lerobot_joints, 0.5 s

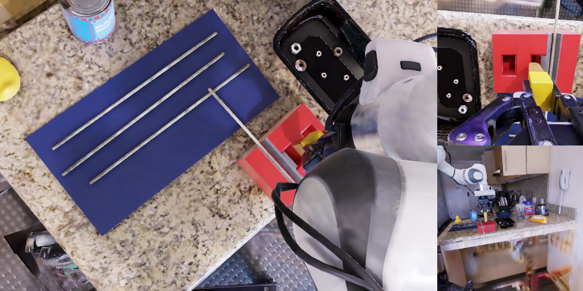R joints -1 -8 -5 -122 1 117 -49, 516 -52 143, 2 0 -100, -67 75 -1, 23. Camera 455 200 708, 10 -19 -98, -2 -98 19
{"j1.pos": -0.7, "j2.pos": -7.8, "j3.pos": -5.3, "j4.pos": -122.4, "j5.pos": 0.9, "j6.pos": 116.5, "j7.pos": -48.8, "grip.pos": 26}

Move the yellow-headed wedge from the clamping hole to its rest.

{"j1.pos": -2.0, "j2.pos": -1.7, "j3.pos": -6.9, "j4.pos": -115.9, "j5.pos": 1.3, "j6.pos": 114.5, "j7.pos": -52.0, "grip.pos": 0}
